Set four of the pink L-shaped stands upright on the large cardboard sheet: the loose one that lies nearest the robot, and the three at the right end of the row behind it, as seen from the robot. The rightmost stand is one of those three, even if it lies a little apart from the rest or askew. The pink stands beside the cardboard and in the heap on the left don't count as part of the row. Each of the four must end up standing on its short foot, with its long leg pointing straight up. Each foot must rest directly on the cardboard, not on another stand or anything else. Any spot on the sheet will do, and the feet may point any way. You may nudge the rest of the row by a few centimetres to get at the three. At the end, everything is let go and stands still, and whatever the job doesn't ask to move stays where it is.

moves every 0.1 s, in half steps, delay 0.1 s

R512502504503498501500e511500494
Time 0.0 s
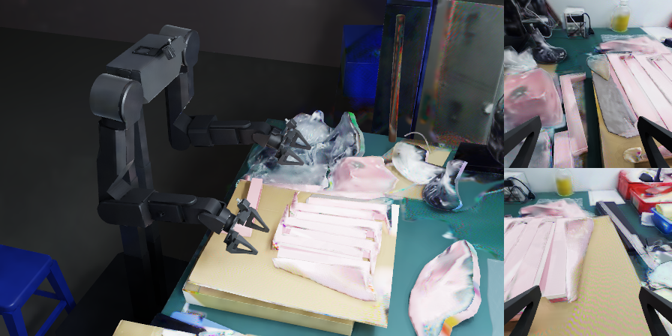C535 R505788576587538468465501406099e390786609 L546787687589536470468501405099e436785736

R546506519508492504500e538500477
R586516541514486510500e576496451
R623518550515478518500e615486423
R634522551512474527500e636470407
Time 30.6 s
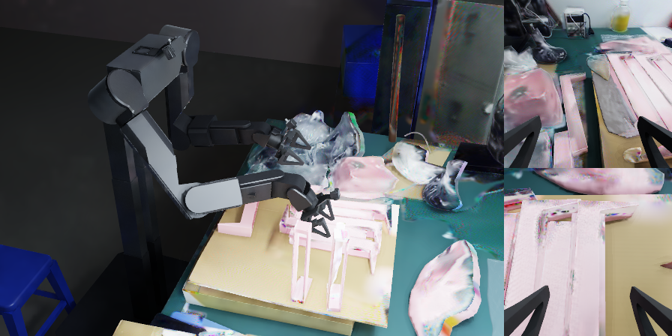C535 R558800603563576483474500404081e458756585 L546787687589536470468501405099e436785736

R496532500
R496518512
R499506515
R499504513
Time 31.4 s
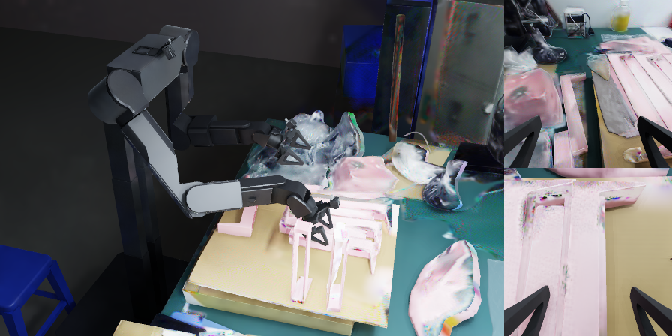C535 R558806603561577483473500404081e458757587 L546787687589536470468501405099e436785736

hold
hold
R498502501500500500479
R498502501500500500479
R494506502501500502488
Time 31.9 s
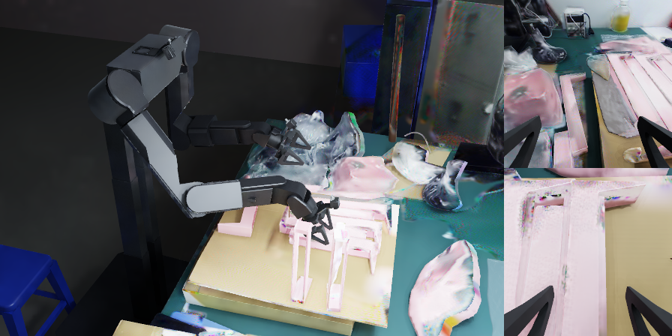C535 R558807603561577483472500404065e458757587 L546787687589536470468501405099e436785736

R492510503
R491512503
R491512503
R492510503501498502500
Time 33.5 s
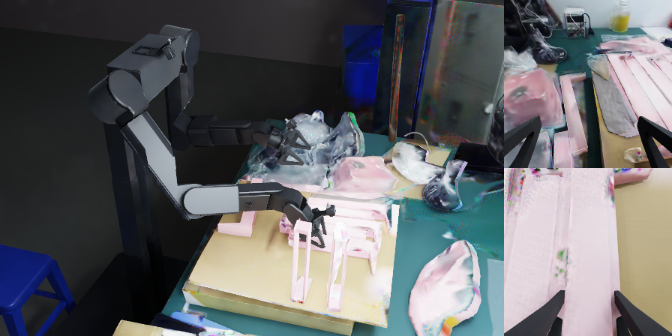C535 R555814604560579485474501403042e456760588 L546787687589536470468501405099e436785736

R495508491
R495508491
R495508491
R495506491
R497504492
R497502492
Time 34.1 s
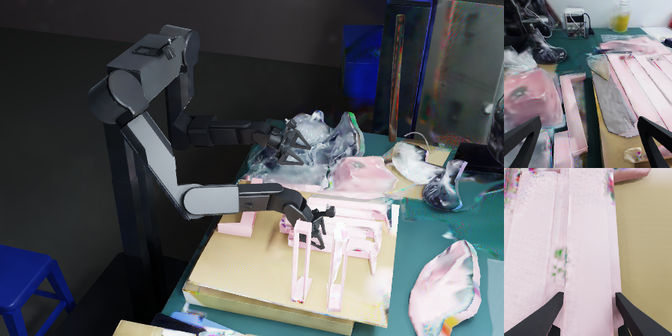C535 R554815604559579484474501404042e456760588 L546787687589536470468501405099e436785736

R498502494
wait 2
R499500498500500500460
R499500498500500500460
R499500498500500500463
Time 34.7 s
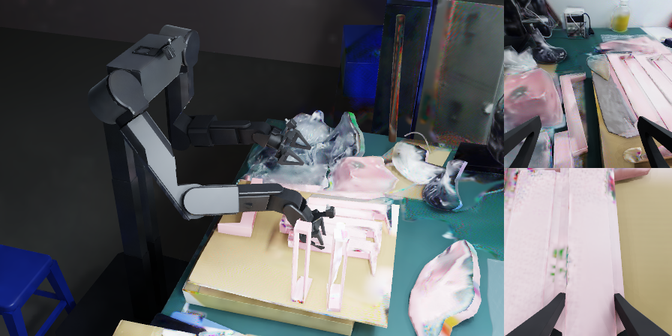C535 R554815604559579484473500404038e456760588 L546787687589536470468501405099e436785736

R499500498500500500463
R500472494500500500463
R499446492
R500402483494494496490
R508362482490488491490
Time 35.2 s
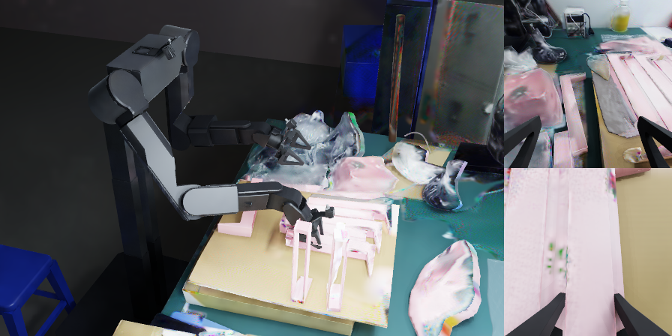C535 R551813602554583484471500404038e455759586 L546787687589536470468501405099e436785736

R519358495481468484490
R532360505470452477490
R519394506466448483490
R509422501463448486490
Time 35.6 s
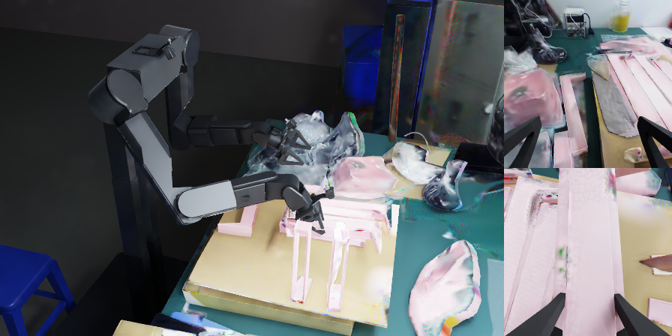C535 R552795599561578485492487401038e453752574 L546787687589536470468501405099e436785736

R508434499463448486490
R509434501462446484490
R509434501460446485490
R508440499461448487490
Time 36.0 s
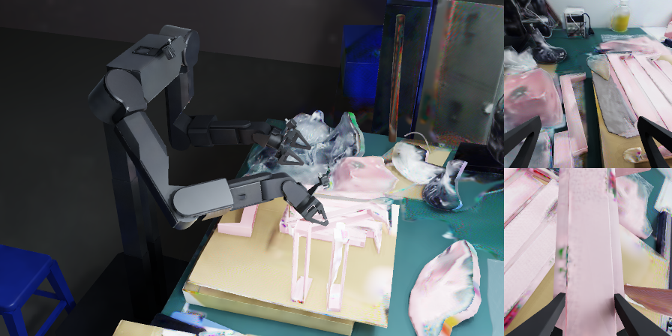C535 R552787598570571490526462411038e452743564 L546787687589536470468501405099e436785736

R508442499459450487490
R506444498457452488490
R506444498457452488490
R504446494457452488490
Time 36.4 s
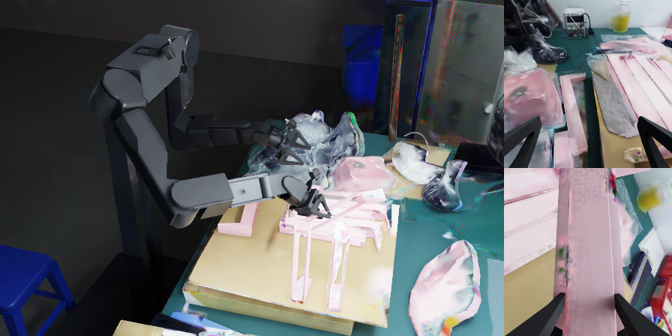C535 R553781596576565497550438439038e452732557 L546787687589536470468501405099e436785736

R504448492455454487490
R501452491453456488490
R499454492453456490490
R500454494451458488490
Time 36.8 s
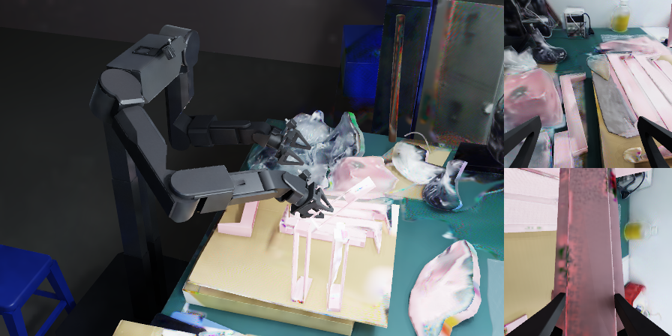C535 R553775593580560502559422480038e453720553 L546787687589536470468501405099e436785736

R498454490450460486490
R497458491451460488490
R494462489450462491490
R496462489450464491490
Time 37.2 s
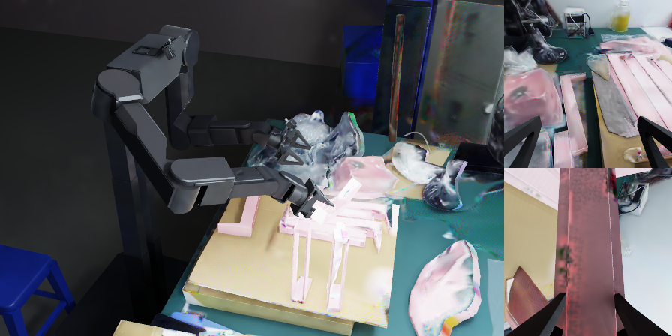C535 R553770589583555504552419526038e454710551 L546787687589536470468501405099e436785736

R497464491449464493490
R496470489447464496490
R496474489446466499490
R493476488445468501490
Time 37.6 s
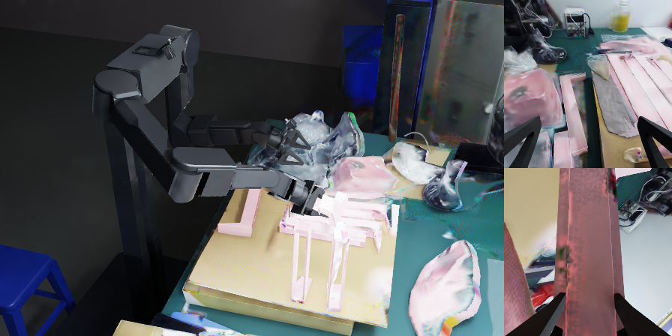C535 R553767585584554504539435566038e456700551 L546787687589536470468501405099e436785736

R495484493444470504490
R499488503443474508490
R501500515443476513490
R504504528441474513490e545474541
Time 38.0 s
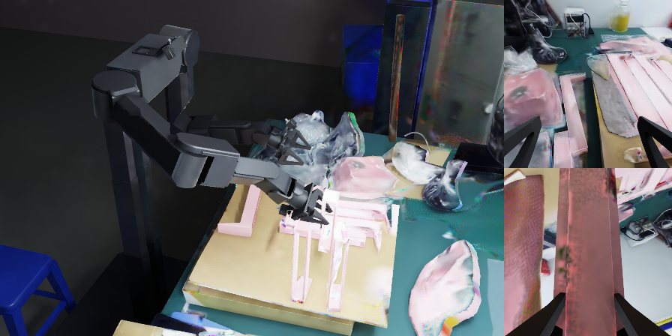C535 R551767577580559493530471591038e459691553 L546787687589536470468501405099e436785736

R503518531457478510490e535502532
R499536526475486507490
R499542520485490506490
R498544522495494504490e508540505
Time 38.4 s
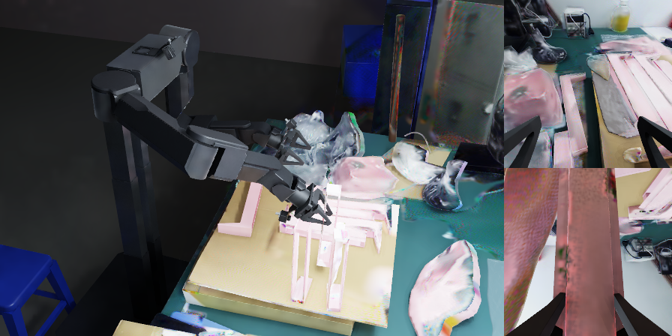C535 R552771578578561485520498598038e465690558 L546787687589536470468501405099e436785736

R505516513e499530498
R505498509
R507484502
R509482501
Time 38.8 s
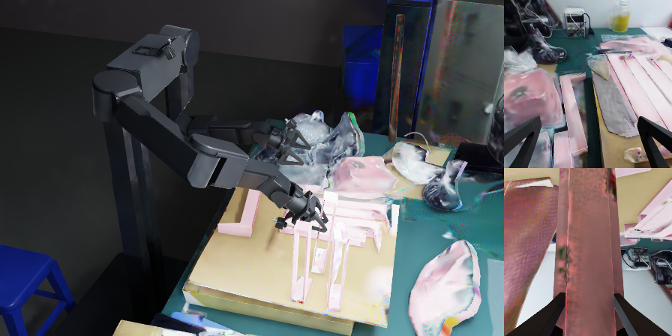C535 R550778581576563486518500598038e466696559 L546787687589536470468501405099e436785736

R509482501
R509482501
R507482502
R505488502
R501494504
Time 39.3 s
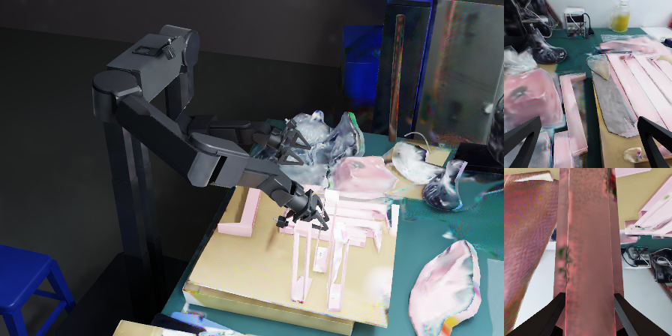C535 R551776581577562486518500598038e466696559 L546787687589536470468501405099e436785736

R500500504
R500500504
R500500504
R499504503
R501510502
R498514501
R498520501e493528494
R497522499e493532494
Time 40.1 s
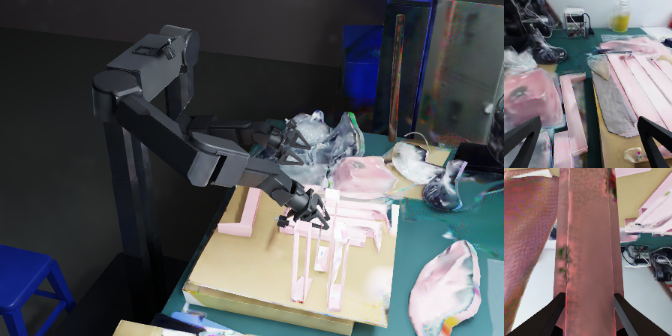C535 R552775581578561486517500598038e466696559 L546787687589536470468501405099e436785736

R495528498
R493528488
R498522488
R497524491
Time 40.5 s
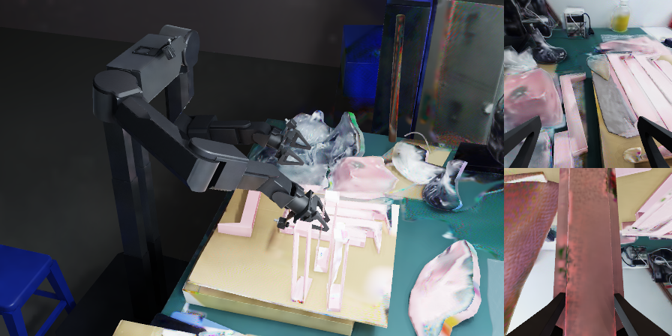C535 R552778582578562487517500599038e465699559 L546787687589536470468501405099e436785736

R497524492
R496528495
R500500500500500500490
R500500500
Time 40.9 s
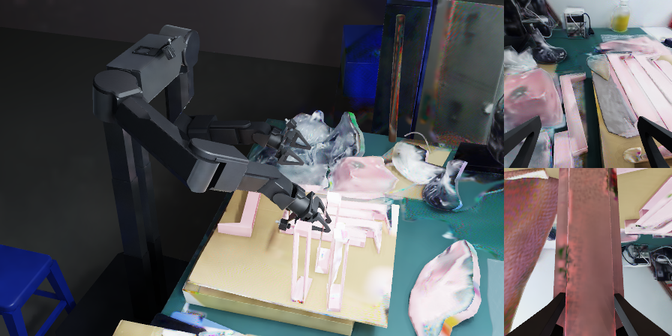C535 R553778581578561486518499598038e465700559 L546787687589536470468501405099e436785736

hold
R496508501
R494510502501500502529
R496508501500500500529
R496508501500500500526
R496506501501500502507
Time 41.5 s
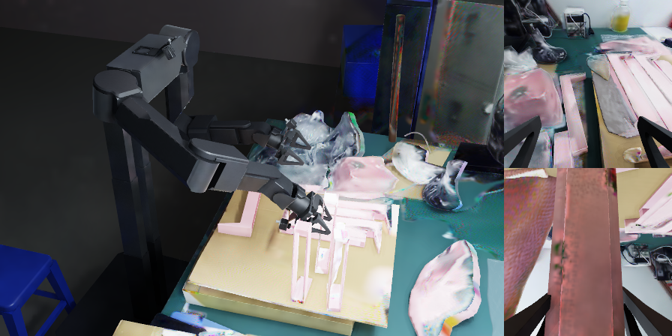C535 R553778581579560486518499598061e465700559 L546787687589536470468501405099e436785736

hold
hold
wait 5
R481486505 L502496510
R460470508 L503492520
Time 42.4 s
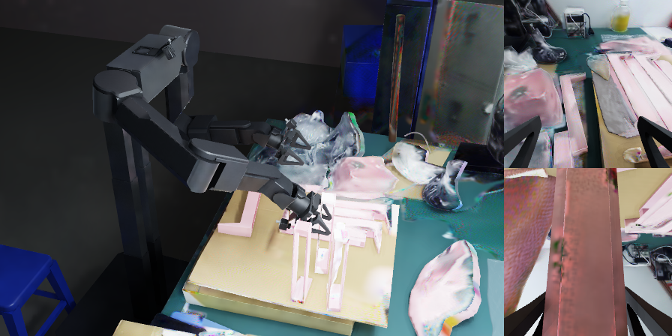C535 R553778580578560485519500598064e464699558 L546787687589536470468501405099e436785737

R427462533512494504500 L505484537
R413452547521492505500 L510474556
R417470569533490509500 L510474556
R426494589542486514500 L507480547
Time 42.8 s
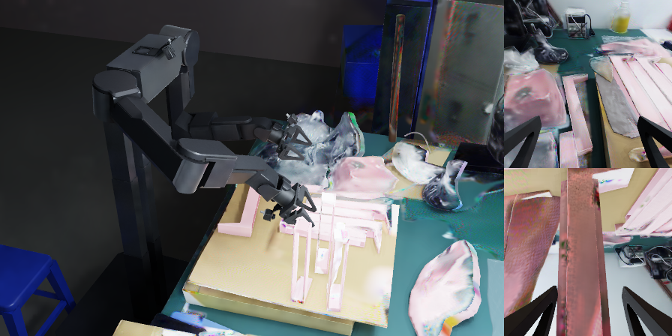C535 R540773586576565492518491598064e458696552 L547784693588536469468499405099e436784740

R439508593544486516500 L502486529
R440520584545488518500 L503490525
R439532576544494520500 L501494515
R444528574542500521500 L500496511
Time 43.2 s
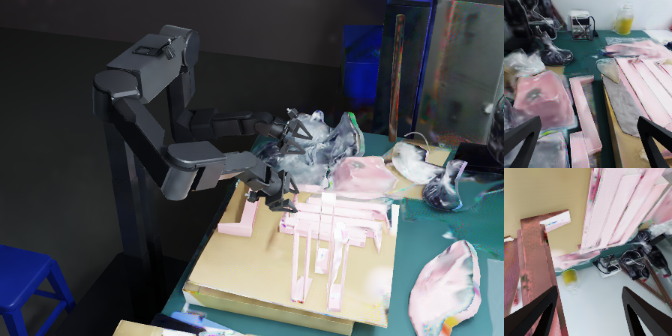C535 R529774604568571519512463592064e452699548 L548782697588536470468500405099e437783743

R448524579541506523500 L499496509
R450524578538512528500 L499496509
R455522579535518530500 L499498509
R459520586531522531500 L499498509
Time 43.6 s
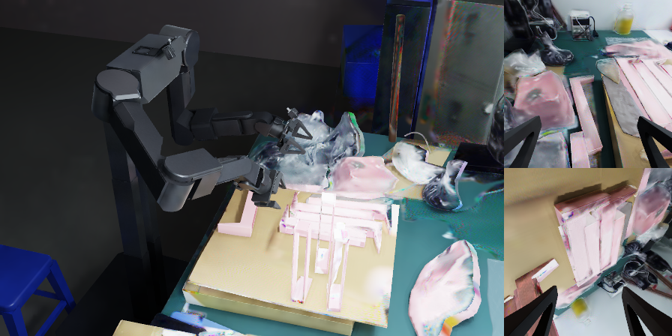C535 R519779617557575534530443576064e451708548 L548782697588536470468500405099e437783743

R461516591528526535500 L500498506
R464514586526530535500
R470512575521534535500
R472518564516538539500
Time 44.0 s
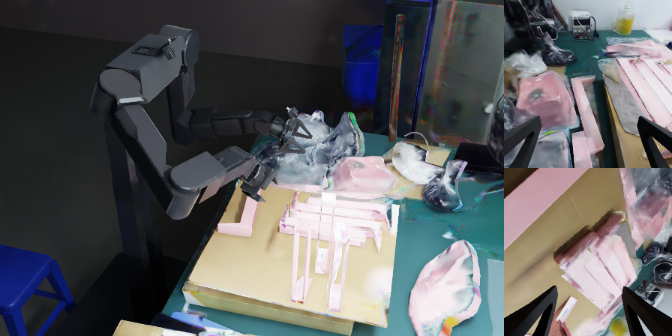C535 R510783631544582537562443554064e453718552 L548782698589535470468501405099e437783744

R479518559515540539500
R485522552513542540500
R484524549512544543500
R482526549512544543500
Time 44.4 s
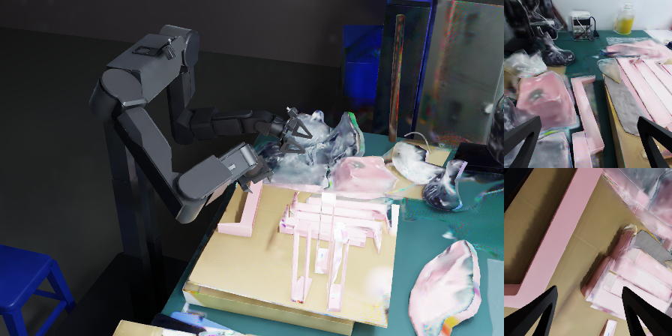C535 R504786642528590534589462525064e457729559 L548782698589535470468501405099e437783744

R480530550511542541500
R476532550512542543500
R479534542509534535500
R485534535508526527500
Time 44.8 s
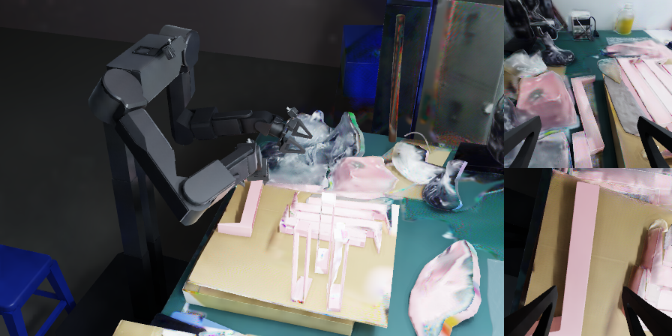C535 R499791651511593535599490493064e458736565 L548782698589535470468501405099e437783744

R493534522506514515500
R500536511
R503524503
R500512504
